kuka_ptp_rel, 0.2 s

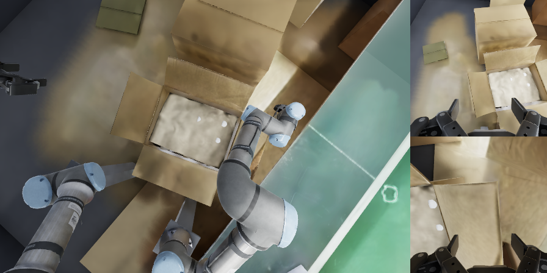R joints -91 -151 -71 -61 91 -5, 705 -409 -152, -21 1 -98, 6 -100 -3, 87. L joints -44 -54 -110 -86 71 41, 374 343 429, 46 0 -89, 3 -100 1, 88. Camera 430 -175 952, 7 4 -100, 50 -86 0

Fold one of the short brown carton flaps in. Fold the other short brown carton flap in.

R: PTP_REL {A1 -0.93, A2 -0.18, A3 0.06, A4 2.55, A5 2.71, A6 -3.00}
R: GRIP(87.5)
